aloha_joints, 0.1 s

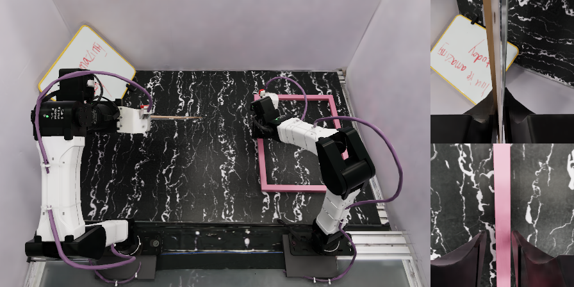R joints 28 104 64 -14 17 24, 401 -141 59, 64 0 -77, -2 -100 -1, 31. L joints 0 70 101 -85 11 93, 258 314 348, 58 -18 -79, -80 3 -60, 5. Camera -189 33 957, 51 0 -86, 0 -100 0
[0.008, 1.222, 1.754, -1.475, 0.183, 1.618, 0.05, 0.480, 1.816, 1.114, -0.240, 0.294, 0.413, 0.35]

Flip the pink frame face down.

[-0.003, 1.202, 1.748, -1.458, 0.085, 1.648, 0.00, 0.480, 1.820, 1.113, -0.246, 0.287, 0.416, 0.36]
